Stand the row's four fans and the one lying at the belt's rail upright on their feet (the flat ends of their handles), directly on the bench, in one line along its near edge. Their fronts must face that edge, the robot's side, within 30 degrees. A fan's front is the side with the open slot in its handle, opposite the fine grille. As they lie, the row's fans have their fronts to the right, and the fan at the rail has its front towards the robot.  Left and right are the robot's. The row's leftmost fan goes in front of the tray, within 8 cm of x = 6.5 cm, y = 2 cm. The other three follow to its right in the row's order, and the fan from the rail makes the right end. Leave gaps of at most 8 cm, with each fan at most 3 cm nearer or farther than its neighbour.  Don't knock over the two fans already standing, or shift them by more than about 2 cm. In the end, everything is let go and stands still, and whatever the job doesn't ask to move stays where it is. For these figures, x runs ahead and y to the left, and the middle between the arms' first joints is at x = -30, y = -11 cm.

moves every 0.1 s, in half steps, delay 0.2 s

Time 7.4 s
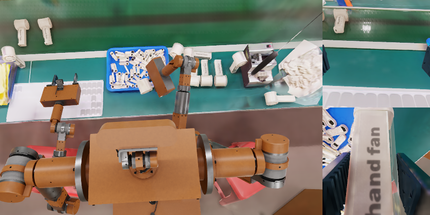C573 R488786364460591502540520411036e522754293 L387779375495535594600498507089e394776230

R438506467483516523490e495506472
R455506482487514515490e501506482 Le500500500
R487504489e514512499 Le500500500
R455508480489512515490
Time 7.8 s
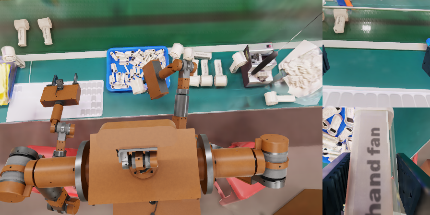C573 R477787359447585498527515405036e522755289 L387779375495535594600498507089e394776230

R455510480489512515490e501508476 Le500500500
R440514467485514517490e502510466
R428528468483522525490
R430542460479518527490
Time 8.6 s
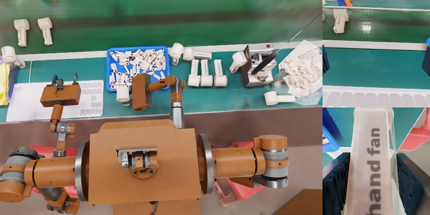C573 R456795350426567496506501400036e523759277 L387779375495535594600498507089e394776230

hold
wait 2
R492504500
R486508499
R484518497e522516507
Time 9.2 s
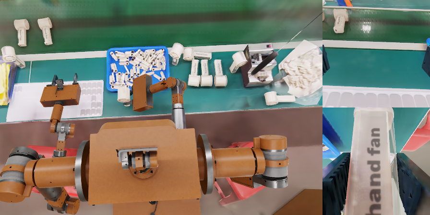C573 R456797350426567497504500400036e525761277 L387779375495535594600498507089e394776230

R484528499e532520510
R496528500
R502518500
R500510500500500500534
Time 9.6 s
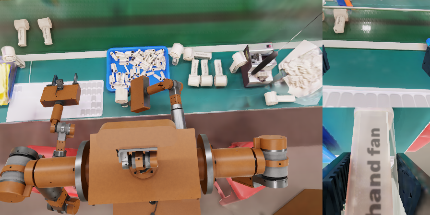C573 R453801350426567497504500400036e528763277 L387779375495535594600498507089e394776230

R500504500500498500534e524514509
R500500498500498500524e524514509
R506504502500500498512
hold
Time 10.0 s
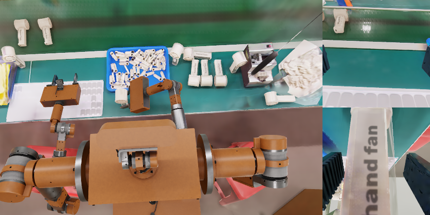C573 R453802350425566496505500400062e531764278 L387779375495535594600498507089e394776230

hold
hold
hold
R510492501502500500500
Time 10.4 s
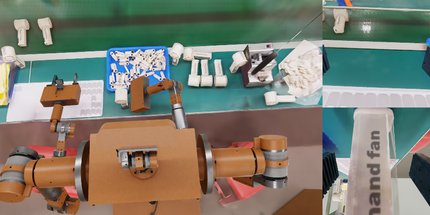C573 R453802350426567496505500400068e532765279 L387779375495535594600498507089e394776230

R520484501502498498500
R548472509506492492500
R571460514511486489500e542516540
R592464531521476479500e559516567
R612474542528468471500
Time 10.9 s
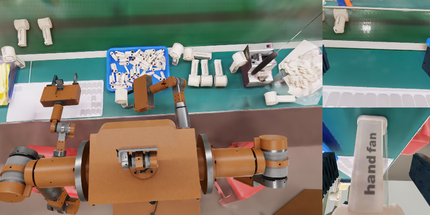C573 R460797350428569495510503401068e535766282 L387779375495535594600498507089e394776230

R616482548532462468500
R613490552534460464500
R613494554534460464500
R611496556534458464500
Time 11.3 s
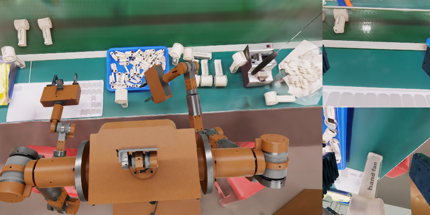C573 R483793358447584494538518409068e548768298 L387779375495535594600498507089e394776230

R611498554534458464500
R613496554534460464500
R615496554534460464500e574494534
R615496552534458464500e579494524
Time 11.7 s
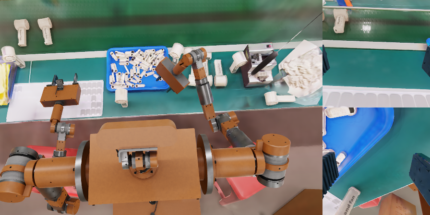C573 R507792369472596505571524433068e564766312 L387779375495535594600498507089e394776230

R612498550532460466496
R611500552532460464500
R592506545528464467500
R574510538523470473500
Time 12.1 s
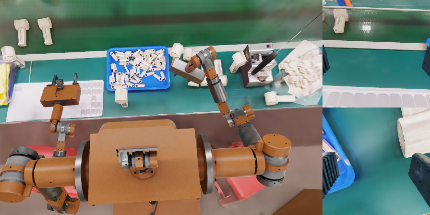C573 R532791380494597525593514466066e582765318 L387779375495535594600498507089e394776230

R545512524517480481500
R521514511511488489500
R508508504504494496500
R504502500
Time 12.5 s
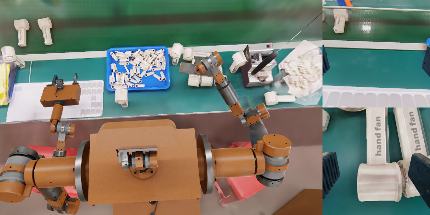C573 R544793388505591540599501486066e596764318 L387779375495535594600498507089e394776230

hold
hold
R502506502500500500495
R502510506500500500495
R501518510500500500492
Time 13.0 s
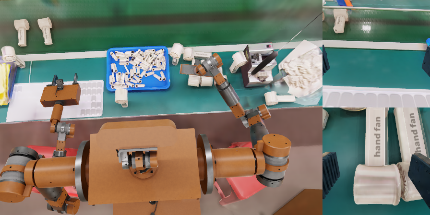C573 R545794388505591541599500488064e597764317 L387779375495535594600498507089e394776230

R501528514500502500493
R503538518500502500494
R503544520500500500495
R503544518
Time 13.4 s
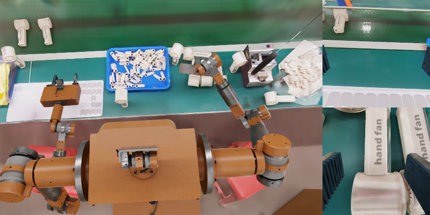C573 R545798391505591542599501487056e597765316 L387779375495535594600498507089e394776230

R503540516
R503530510
R504522508
R502516506
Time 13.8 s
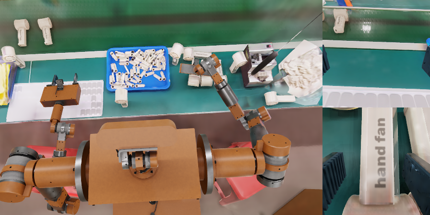C573 R546807395505591542599501487054e597766314 L387779375495535594600498507089e394776230

R500512504
R500506502498500500473
R500500500498500500473
R500498500500500498483
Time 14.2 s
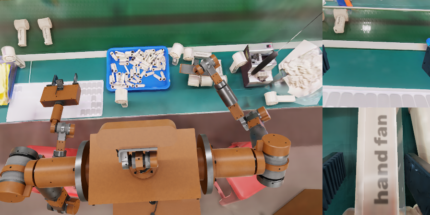C573 R546810396505591542599501487049e597766314 L387779375495535594600498507089e394776230

R500500500500500500492
R500500500500500500492
R502500500500500500492
hold
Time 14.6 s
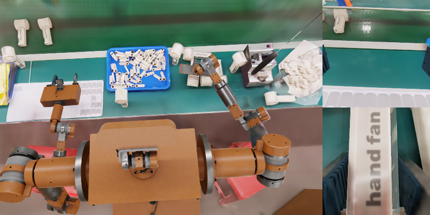C573 R546811396505591541599500487036e596766314 L387779375495535594600498507089e394776230

hold
R498486498
R496474494498502502490
R483448483491510510490
R469424472487516517490
R442420461478526529490
R423424450468536536490
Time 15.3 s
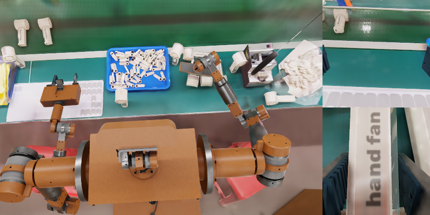C573 R544803392503593535598504482036e593764317 L387779375495535594600498507089e394776230

R413436449466536538490
R409448449466536540490
R411462447466538542490
R411474447464538540490e416510467
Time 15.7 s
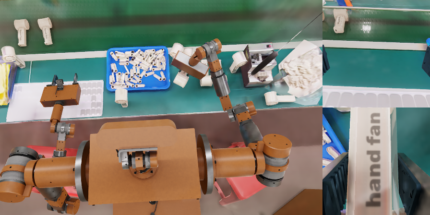C573 R528787381484598515586521454036e579762321 L387779375495535594600498507089e394776230

R411488443464538540490e416516452
R405494441464538540490
R409508441462538540490
R407516443464538540490
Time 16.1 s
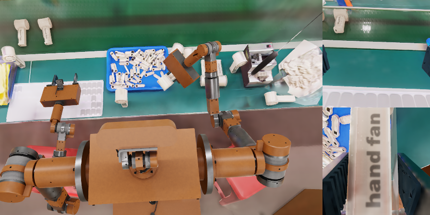C573 R508783369456590497560527424036e562764313 L387779375495535594600498507089e394776230

R409528441464538540490
R409534441464538540490
R423536450466532536490
R432534458470528532490
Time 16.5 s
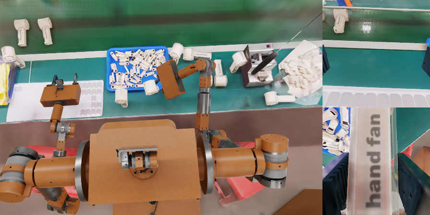C573 R488787358429570493526517405036e548769295 L387779375495535594600498507089e394776230

R455528474479520521490
R475522487487512511490
R490510497496506506490
hold
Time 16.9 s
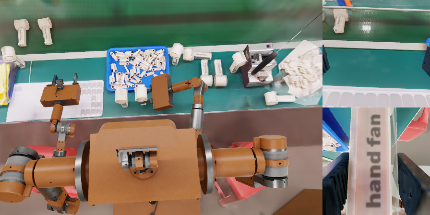C573 R476793351416553495507501400036e540769278 L387779375495535594600498507089e394776230

hold
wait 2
R492504500
R484508499
R482518499
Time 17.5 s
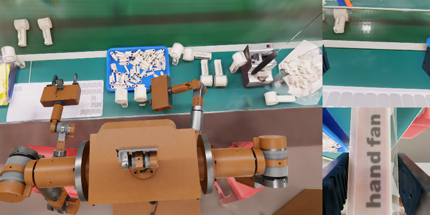C573 R475794351415552496505500400036e539769277 L387779375495535594600498507089e394776230

R484528499
R492524498
R498516498e514508501
R500508500500500500534e516508503
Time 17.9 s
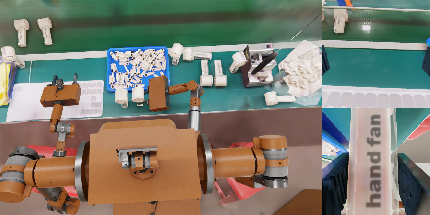C573 R472798351414552496505500400036e539769276 L387779375495535594600498507089e394776230

R502506500500500498534
R502502500500500500525
R500500500500500500512
hold
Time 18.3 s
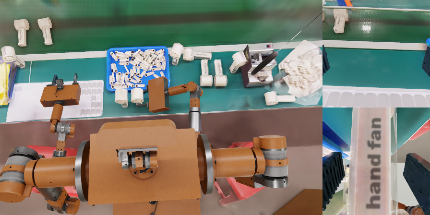C573 R472800351414552496505501400062e540770276 L387779375495535594600498507089e394776230

hold
hold
R512494501
R524486501500498498500
R550476507506494492500
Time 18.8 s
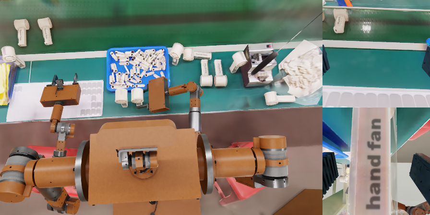C573 R472800351414552496505500400069e541770276 L387779375495535594600498507089e394776230

R573466512513490491500
R597466525521480481500
R614470534530472472500
R610480542536468466500
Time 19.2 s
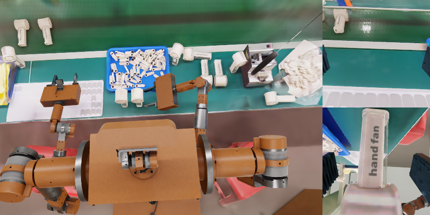C573 R484794352418557493513506401069e547772281 L387779375495535594600498507089e394776230

R602492545538464464500
R596496547540464464500
R592500547540464462500
R590502545538464462500
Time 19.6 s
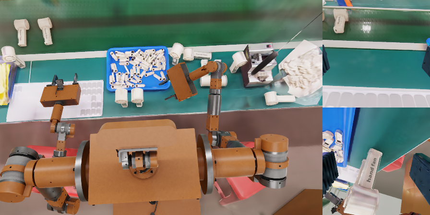C573 R507791360438578493541525413069e563772298 L387779375495535594600498507089e394776230

R590502547538464464500
R590502547538464464500
R590500545538464464500
R592500545538462462500
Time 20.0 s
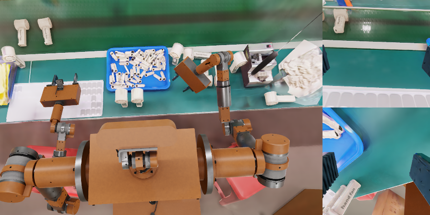C573 R527791369463593504572532438069e579770308 L387779375495535594600498507089e394776230

R594502545538464462500
R590504545538464464495e575496490
R588504545538464464495e577496478
R570510536534468468500
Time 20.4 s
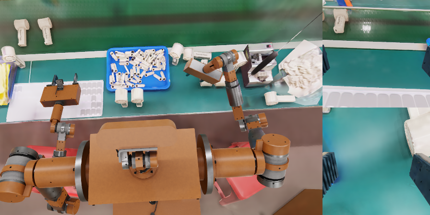C573 R546791380485596526593522471068e596767311 L387779375495535594600498507089e394776230

R556514531528472471500
R533514520517482481500
R515512511511490489500
R504506504506494494500
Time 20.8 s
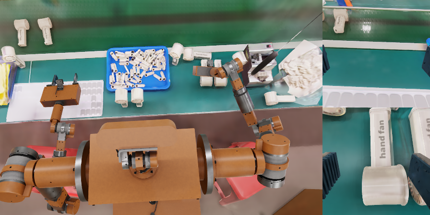C573 R560793388498589546600504496065e609766307 L387779375495535594600498507089e394776230

hold
hold
hold
R502508504
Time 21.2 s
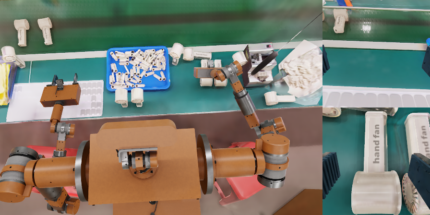C573 R561794389500587549600500500065e612766305 L387779375495535594600498507089e394776230

R502514506
R501530514498500500493
R501544524500500500493
R503550526
R501554526
